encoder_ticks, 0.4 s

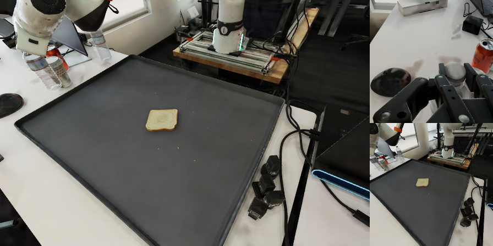R joints -23 42 -1 -82 -82 128 -64, 685 -472 235, 9 -90 -43, -99 -10 1, 30. Camera 878 372 463, -54 -43 -73, -57 82 -6
1786,2529,2039,1114,1115,3503,1318,30

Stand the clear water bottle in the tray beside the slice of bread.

1791,2529,2038,1113,1113,3502,1326,0
